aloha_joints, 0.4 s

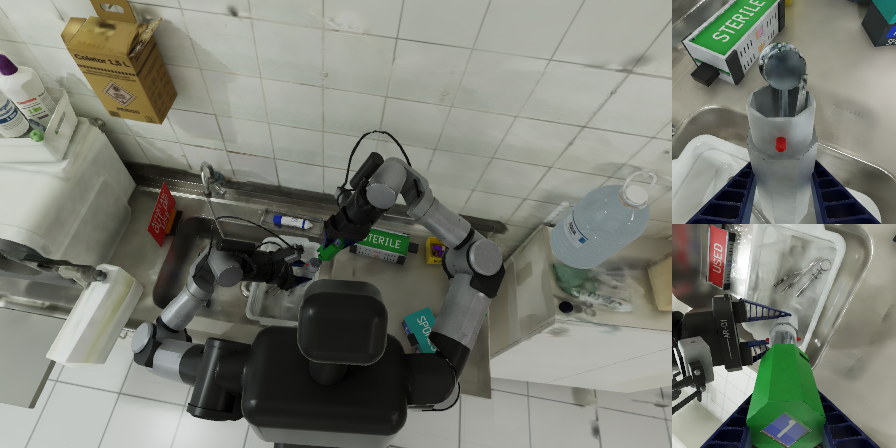R joints -99 -49 51 -85 -118 92 -38, 344 7 245, -12 46 -88, 21 -85 -47, 46. L joints -18 52 -5 -129 85 72 118, 323 79 98, 20 -76 -61, -96 -28 3, 42. Camera -109 -14 1239, 47 1 -88, 5 -100 1
[-0.319, 0.902, -0.088, -2.252, 1.490, 1.252, 2.056, 0.41, -1.734, -0.849, 0.893, -1.480, -2.051, 1.600, -0.667, 0.44]

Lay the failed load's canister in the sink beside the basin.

[-0.127, 0.881, 0.048, -2.138, 1.762, 1.259, 1.918, 0.27, -1.734, -0.849, 0.893, -1.480, -2.051, 1.600, -0.667, 0.29]
